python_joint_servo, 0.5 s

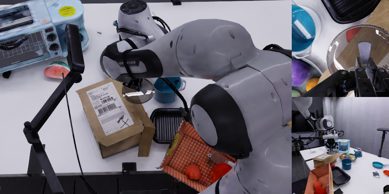R joints 15 -3 12 -133 -2 133 -28, 455 228 200, 4 -1 -100, -84 54 -4, 12. Camera -249 217 1095, 59 -1 -80, -2 -100 0
arm.servo_j([0.259, -0.049, 0.216, -2.328, -0.040, 2.323, -0.488])
arm.gripper.move(0.012)

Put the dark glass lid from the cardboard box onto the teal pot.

arm.servo_j([0.197, 0.028, 0.149, -2.242, -0.026, 2.315, -0.623])
arm.gripper.move(0.000)
